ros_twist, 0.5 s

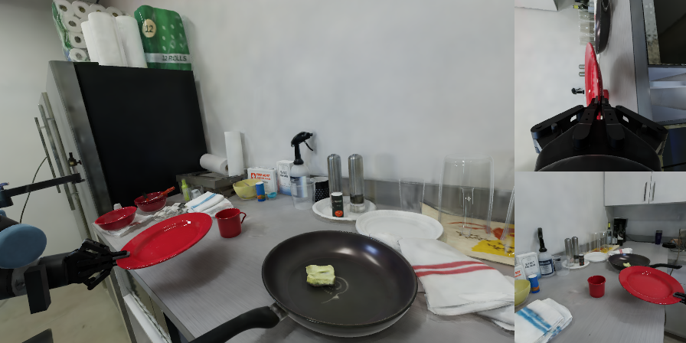R 360 118 95, 94 -32 -15, -14 4 -99, 4. Camera 272 -533 392, 66 71 -22, 70 -70 -14

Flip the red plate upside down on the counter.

twist: {linear: {x: 0.014, y: -0.028, z: 0.089}, angular: {x: -0.13, y: -0.35, z: -0.18}}
gripper: {position: 0.000}
